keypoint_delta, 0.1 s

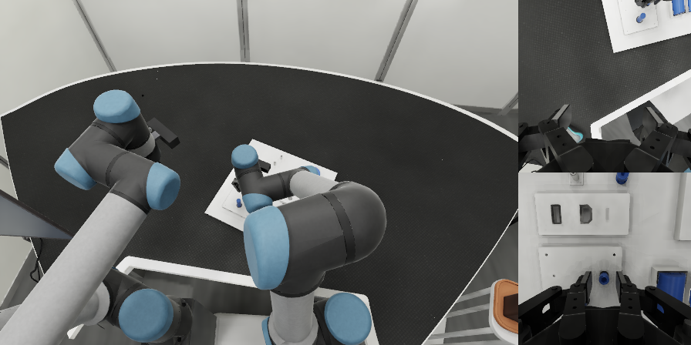R -45 1005 501, 3 100 4, 89 0 -45, 30. L -286 724 417, 0 100 0, 74 0 -68, 85. Camera 1051, -1 86 52, 100 2 0

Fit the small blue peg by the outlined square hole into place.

R500489500496499502504499498 L500500500
